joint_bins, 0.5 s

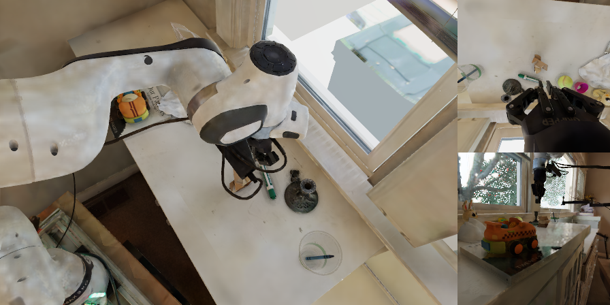R joints -11 -5 -11 -120 2 117 -7, 500 -190 149, 4 3 -100, 24 97 4, 17. Camera 203 -356 811, 35 29 -89, 65 -76 1

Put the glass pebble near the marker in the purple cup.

140 144 140 137 131 134 150 0
